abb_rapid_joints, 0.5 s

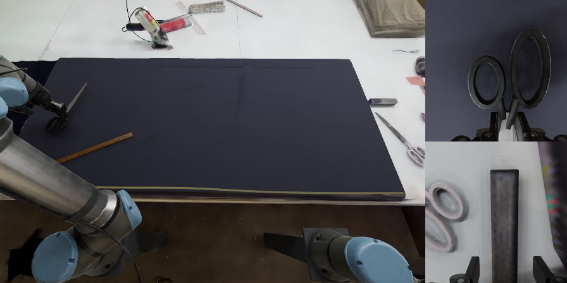R joints -138 -117 -98 -57 90 -33, 307 -940 60, 0 0 -100, -26 -97 0, 59. L joints -48 -112 -104 -54 88 -125, 522 683 73, 0 0 -100, 22 97 0, 22. Camera 75 3 762, 42 1 -91, 2 -100 -1
T_ROB_R: MoveAbsJ [-138.2,-116.7,-98.2,-56.9,90.1,-33.2], vmax, fine, tool0;
T_ROB_R: g_MoveTo 58.5;
T_ROB_L: MoveAbsJ [-47.9,-112.0,-103.7,-54.4,88.3,-125.3], vmax, fine, tool0;
T_ROB_L: g_MoveTo 22.1;

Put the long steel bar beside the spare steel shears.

T_ROB_R: MoveAbsJ [-138.2,-116.7,-98.1,-57.0,90.1,-33.2], vmax, fine, tool0;
T_ROB_R: g_MoveTo 57.7;
T_ROB_L: MoveAbsJ [-57.6,-111.8,-102.4,-56.0,88.3,-122.9], vmax, fine, tool0;
T_ROB_L: g_MoveTo 0.0;
